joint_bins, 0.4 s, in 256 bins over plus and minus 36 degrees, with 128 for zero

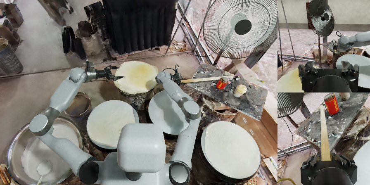R joints -152 -70 108 45 145 33 77, 763 -374 861, 39 -67 -64, -91 -16 -38, 26. L joints 138 35 -113 -75 -82 18 48, 649 126 1095, 40 -85 -34, -90 -43 0, 87. Camera -127 -36 2014, 55 3 -83, 4 -100 -1

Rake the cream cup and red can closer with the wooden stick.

125 142 129 130 129 114 113 0 128 128 128 128 128 128 128 255
